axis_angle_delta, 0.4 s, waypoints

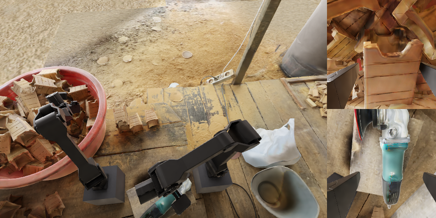R -76 -39 262, 0 -1 -100, -85 -53 1, 86. L 431 528 210, 63 52 -58, -70 7 -71, 86. Camera -192 -24 1009, 56 -4 -83, -10 -99 -2

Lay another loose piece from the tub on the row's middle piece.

right position: 0.0 0.0 0.0
left position: 0.2 0.1 -0.1; rotation: 0.43 -0.89 0.16 0.1; gripper: 8.4
